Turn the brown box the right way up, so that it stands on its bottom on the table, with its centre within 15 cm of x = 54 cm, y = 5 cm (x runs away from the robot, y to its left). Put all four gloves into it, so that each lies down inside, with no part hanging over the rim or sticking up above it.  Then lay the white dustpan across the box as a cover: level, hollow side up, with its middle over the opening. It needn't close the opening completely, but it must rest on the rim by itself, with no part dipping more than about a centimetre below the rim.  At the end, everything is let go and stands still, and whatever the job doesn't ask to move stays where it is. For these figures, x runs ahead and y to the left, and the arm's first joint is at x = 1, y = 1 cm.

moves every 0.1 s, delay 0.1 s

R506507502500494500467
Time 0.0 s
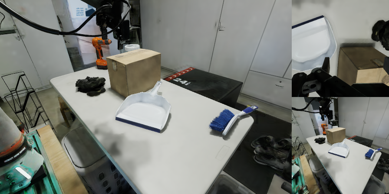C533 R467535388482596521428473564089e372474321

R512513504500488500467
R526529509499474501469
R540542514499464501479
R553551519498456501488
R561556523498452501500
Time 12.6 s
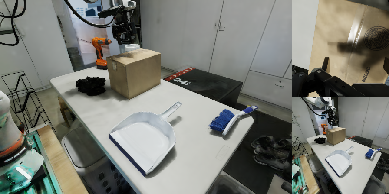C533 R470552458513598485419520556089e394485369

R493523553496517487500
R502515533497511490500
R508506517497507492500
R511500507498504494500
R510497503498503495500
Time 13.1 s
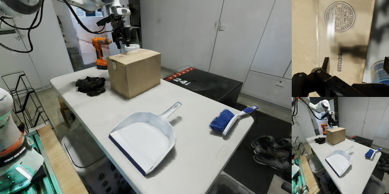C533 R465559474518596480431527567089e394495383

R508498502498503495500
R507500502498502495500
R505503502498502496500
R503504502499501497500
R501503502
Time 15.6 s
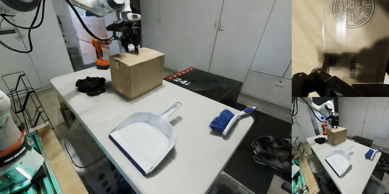C533 R479565464513598486432519571089e399492378

R524487466515499514500
R525491468513498512500
R526496468510498509500
R527499469507498507500
R527502468505499505500
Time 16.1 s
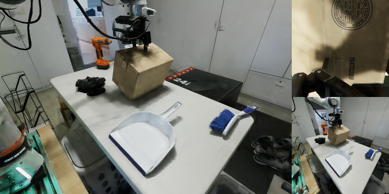C533 R491558450500600501431499572089e403488368

R527503468504499505500
R527504469504499504500
R528505469503499503500
R527507472501499502500
R526509474500499501500
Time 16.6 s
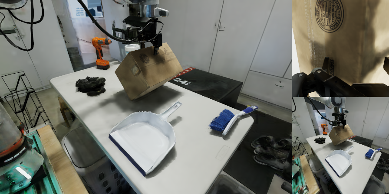C533 R503558436498600503431496572089e407488365

R525512478501498502500
R526513479503498503500
R526517481507499507500
R526520484512499511500
R524526487515499513500
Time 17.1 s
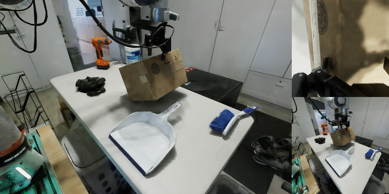C533 R512562425495600504431494572089e411489363

R522530490516499515500
R519534494516498515500
R517534498516498515500
R513524503512498510500
R509512507508498506500
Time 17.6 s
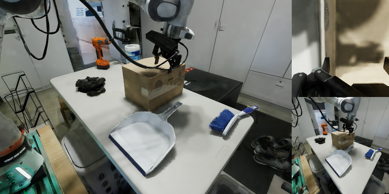C533 R518574417479596521434471570089e420494361

R506502510505498503500
R502495512504498502500
R502494511504499502500
R503496508503499502500
R504499505503500502500
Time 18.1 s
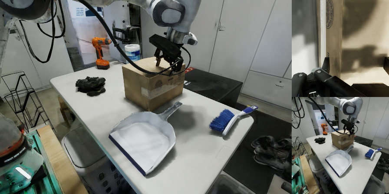C533 R519575419476594524435466568089e424497361

R504502502
R503503501
R501502500
hold
R499499501
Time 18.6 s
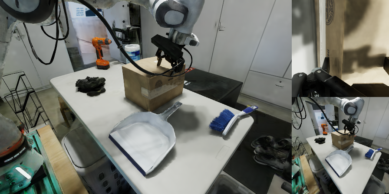C533 R521576419475593526435464567089e425499360

R498498500
R498499499
R498499499
R498499499
R498499499
R498499499
R498499499
R498490499497499496500
R498481500495499493500
R496463502489497485500
R495449502484497477500
